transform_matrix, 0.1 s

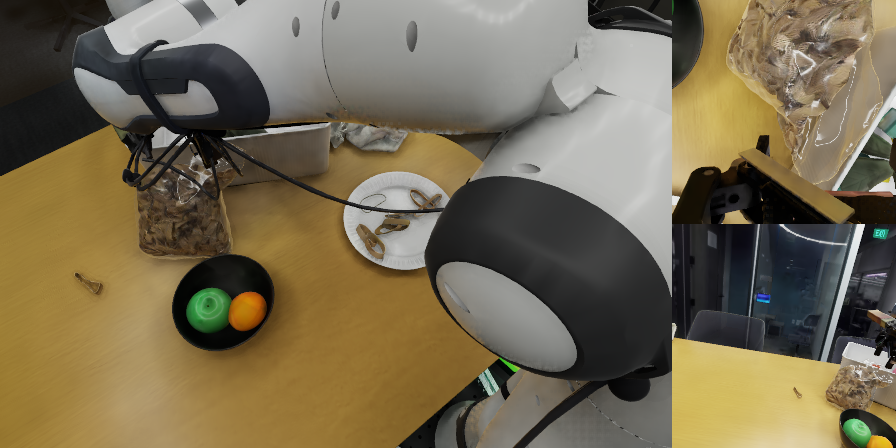R 625 68 209, 9 2 -100, 99 -13 9, 84. Camera 127 204 763, 37 -32 -87, -66 -75 0
matrix: 0.123 0.988 0.094 0.625 0.992 -0.125 0.021 0.068 0.032 0.090 -0.995 0.209; gripper: 0.084

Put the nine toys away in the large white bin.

matrix: 0.173 0.981 0.082 0.589 0.985 -0.173 -0.016 0.092 -0.002 0.084 -0.996 0.207
